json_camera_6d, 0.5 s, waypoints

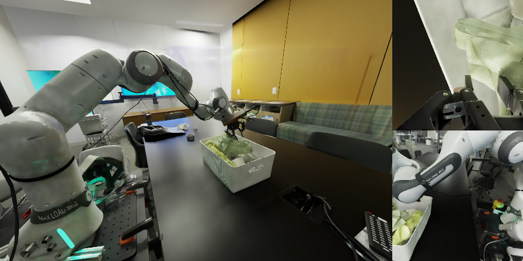R 284 43 818, 50 83 25, -87 47 18, 36. Camera 509, -6 -95 -30
{"arm": {"position": [0.284, 0.043, 0.818], "rotation": [-0.038, 0.306, -0.951, -0.866, 0.465, 0.184], "gripper": 0.036}}

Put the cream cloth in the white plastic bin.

{"arm": {"position": [0.282, 0.043, 0.816], "rotation": [-0.037, 0.304, -0.952, -0.867, 0.464, 0.182], "gripper": 0.036}}
